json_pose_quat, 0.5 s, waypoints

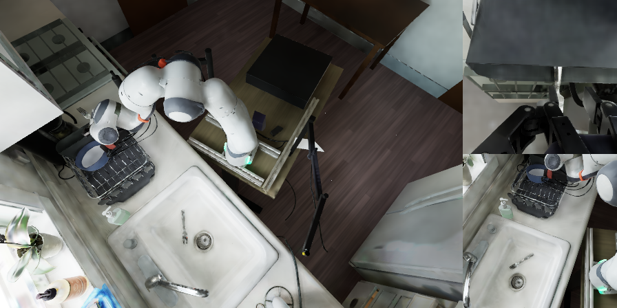R 327 -649 187, -8 -81 -57, 99 -11 2, 34. Camera 429 238 1131, -33 -21 -92, -54 84 0
{"arm": {"position": [0.327, -0.649, 0.187], "rotation": [0.313, 0.664, 0.588, -0.339], "gripper": 0.034}}

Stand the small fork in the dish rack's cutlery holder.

{"arm": {"position": [0.355, -0.437, 0.242], "rotation": [0.247, 0.535, 0.781, -0.204], "gripper": 0.033}}
